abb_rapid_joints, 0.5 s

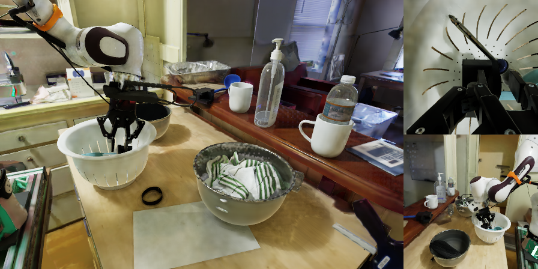R joints 18 -13 -2 -153 -15 122 -65, 326 44 111, -22 -27 -94, -97 2 22, 34. Camera 282 -594 469, 40 80 -45, 90 -43 4
MoveAbsJ [17.6,-13.3,-2.3,-152.7,-14.9,121.9,-65.2], vmax, fine, tool0;
g_MoveTo 34.3;

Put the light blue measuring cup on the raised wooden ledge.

MoveAbsJ [16.8,-12.5,-2.1,-152.4,-15.1,122.2,-64.0], vmax, fine, tool0;
g_MoveTo 34.0;
